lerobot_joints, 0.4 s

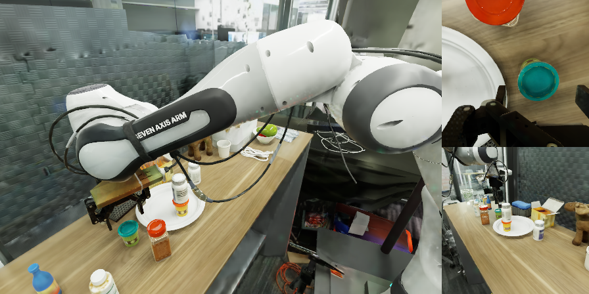R joints 10 34 4 -80 -3 115 38, 698 169 83, 0 0 -100, 40 92 0, 73. Camera 301 429 530, 37 -79 -49, -90 -43 0
{"j1.pos": 10.4, "j2.pos": 34.4, "j3.pos": 4.3, "j4.pos": -80.5, "j5.pos": -3.3, "j6.pos": 114.7, "j7.pos": 38.1, "grip.pos": 89}

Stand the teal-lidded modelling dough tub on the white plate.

{"j1.pos": 10.6, "j2.pos": 35.6, "j3.pos": 4.3, "j4.pos": -81.9, "j5.pos": -3.5, "j6.pos": 117.0, "j7.pos": 38.5, "grip.pos": 89}
